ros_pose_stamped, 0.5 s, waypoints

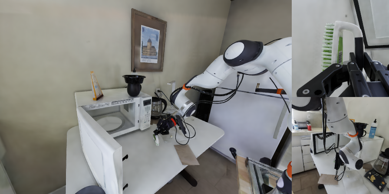R 572 -84 107, 39 82 -41, 36 28 89, 18. Camera 257 463 553, 58 -76 -29, -79 -61 4
pose: {position: {x: 0.5723, y: -0.0842, z: 0.1074}, orientation: {x: 0.269, y: 0.797, z: 0.537, w: 0.061}}
gripper: {position: 0.0176}

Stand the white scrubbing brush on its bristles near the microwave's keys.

pose: {position: {x: 0.5853, y: -0.0804, z: 0.0723}, orientation: {x: 0.217, y: 0.785, z: 0.572, w: 0.097}}
gripper: {position: 0.0003}
